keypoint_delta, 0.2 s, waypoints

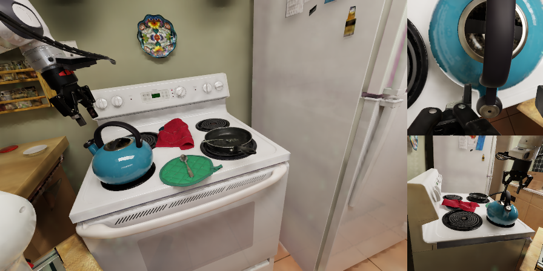R -388 175 564, 25 97 2, -4 3 -100, 62. Camera 394, -4 43 90, 100 9 0

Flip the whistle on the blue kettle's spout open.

R409562511584462485583458494
